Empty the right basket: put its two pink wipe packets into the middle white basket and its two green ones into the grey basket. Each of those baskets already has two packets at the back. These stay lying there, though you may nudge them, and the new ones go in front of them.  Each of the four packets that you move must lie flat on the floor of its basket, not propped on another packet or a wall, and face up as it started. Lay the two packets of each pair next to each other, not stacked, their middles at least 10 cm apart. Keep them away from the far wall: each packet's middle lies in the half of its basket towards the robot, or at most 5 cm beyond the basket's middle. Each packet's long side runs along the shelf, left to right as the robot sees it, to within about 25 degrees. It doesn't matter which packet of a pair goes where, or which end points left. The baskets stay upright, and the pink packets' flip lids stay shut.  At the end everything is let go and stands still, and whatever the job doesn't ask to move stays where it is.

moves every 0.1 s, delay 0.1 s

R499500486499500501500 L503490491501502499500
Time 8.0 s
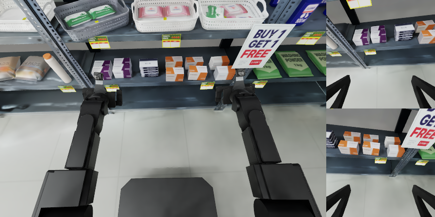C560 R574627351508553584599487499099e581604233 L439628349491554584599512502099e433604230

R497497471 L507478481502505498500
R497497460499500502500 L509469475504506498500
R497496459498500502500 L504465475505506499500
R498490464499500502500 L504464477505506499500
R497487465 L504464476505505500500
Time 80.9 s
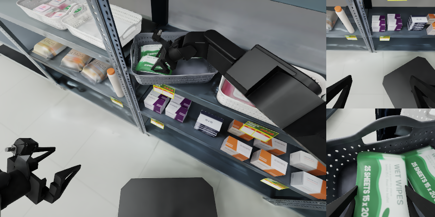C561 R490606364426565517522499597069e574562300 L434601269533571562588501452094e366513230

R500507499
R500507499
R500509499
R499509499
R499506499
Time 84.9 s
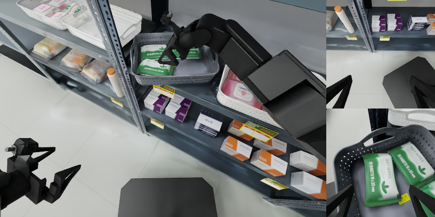C561 R501591360433570526537501593088e586566292 L434601269533571562588501452094e366513230

R531488482502510501500
R531489484502510501500
R531492482502510500500
R532493482501511500500
R532492482502510500500
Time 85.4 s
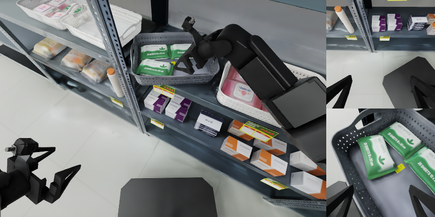C561 R517590352440571538555502583088e599574279 L434601269533571562588501452094e366513230

R533493483502510499500
R534493483501511499500e517509471
R532493483501511499500e516508471
R532493483501511500500
R534493483501511499500
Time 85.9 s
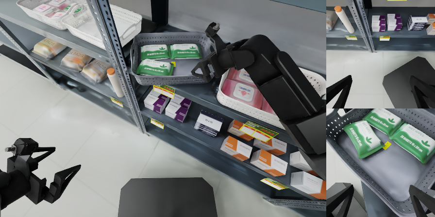C561 R534590345451573548571502570088e607578265 L434601269533571562588501452094e366513230

R535493484501511499500
R532494483501511499505
R533494483501511499505
R532494483501510499500
R534494484500511499500
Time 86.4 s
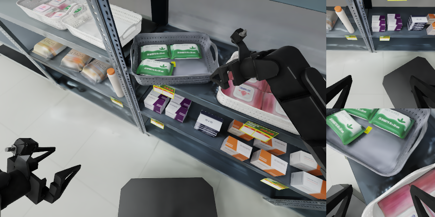C561 R551590337464575556585501553092e616578252 L434601269533571562588501452094e366513230

R534493484500512499500
R533493484501511499500e519489477
R533494484501511499500e520486477
R534495483500511498500
R531495483500510499500
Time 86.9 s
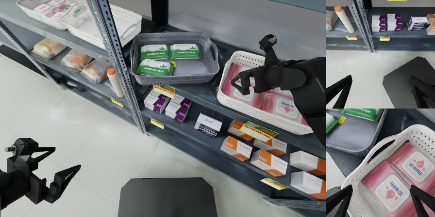C561 R568590330478577560594500533092e623575240 L434601269533571562588501452094e366513230

R530495483500510500500
R534494484500511500500
R533494485500511499500
R532494484499511499500e514483479
R532495483499511500500e514482479
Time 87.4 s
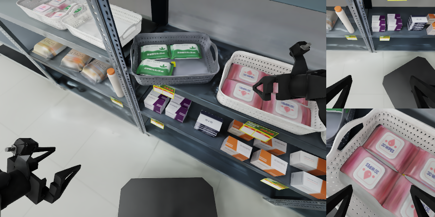C561 R585590322492579561599501513092e629571229 L434601269533571562588501452094e366513229

R532494484500510499500
R532495484500511500500
R531495484499511500500
R532495485499511500500
R532495486500511500505
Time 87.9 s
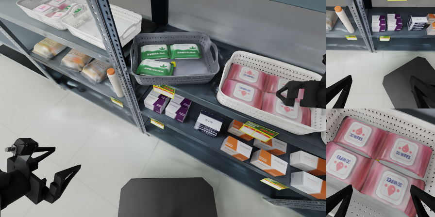C561 R602590314505580559600500491092e633565218 L434601269533571562588501452094e366513229

R532496484500511500505
R532496485499511500500e507484482
R533496485499511500500e507484484
R535495486499511499500
R534497485499512500500
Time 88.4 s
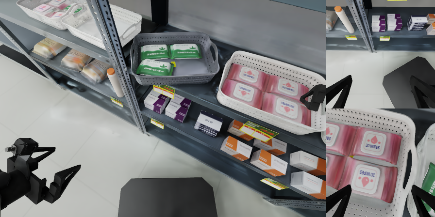C561 R618589306516582555596500472096e635560209 L434601269533571562588501452094e366513229

R535499486499513501500
R538500485499513501500
R537500485498513501500
R537501483498514502500e501491488
R535501485499512501500
